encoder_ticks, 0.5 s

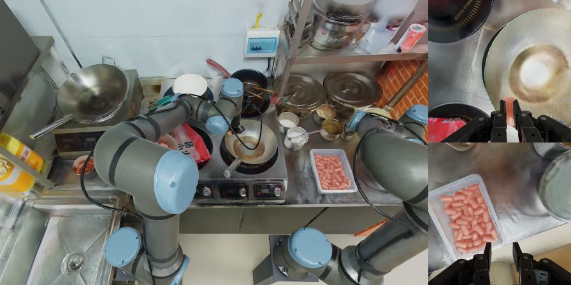R joints -122 -106 -110 -56 90 -12, 379 -681 235, -1 0 -100, -34 -94 0, 35. L joints -113 -109 -101 -52 91 23, 509 -73 282, 13 -7 -99, -73 -68 -5, 13. Camera -148 -10 1183, 55 2 -84, 1 -100 -2
664,843,797,1412,3076,1913,35,758,810,896,1453,3084,2314,13

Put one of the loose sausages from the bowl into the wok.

664,843,797,1412,3076,1913,35,711,745,892,1538,3060,2294,13
